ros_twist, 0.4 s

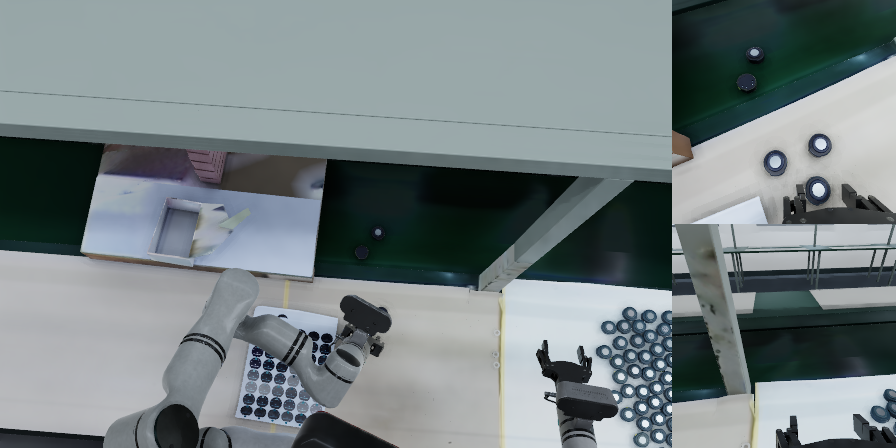R 421 -329 118, 79 21 -58, 26 -97 1, 64. L 303 36 34, 37 -4 -93, -10 -99 1, 45. Camera 112 18 1459, 26 12 -96, 41 -91 0

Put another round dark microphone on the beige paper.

right_twist: {linear: {x: 0.000, y: 0.000, z: 0.000}, angular: {x: 0.00, y: 0.00, z: 0.00}}
right_gripper: {position: 0.064}
left_twist: {linear: {x: 0.148, y: 0.081, z: 0.036}, angular: {x: 0.00, y: -0.04, z: 0.29}}
left_gripper: {position: 0.046}
